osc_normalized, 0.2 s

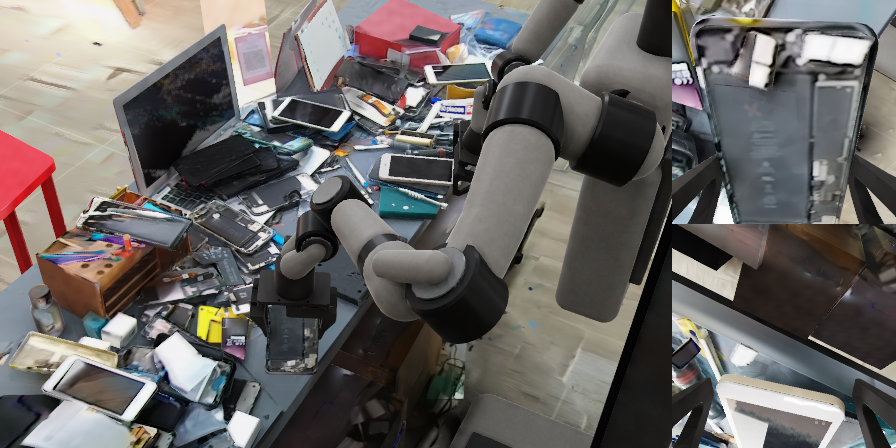R 311 -244 34, 35 -9 -93, -39 89 -23, 89. L 352 296 81, 4 3 -100, -88 -48 -5, 76. Camera -116 999 1002, 37 -66 -65, -87 -49 0

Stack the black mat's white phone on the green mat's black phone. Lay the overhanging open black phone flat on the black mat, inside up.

[-0.046, 0.043, 0.131, 0.017, 0.017, -0.050, -1.00, 0.000, 0.000, 0.000, 0.000, 0.000, 0.000, -0.30]
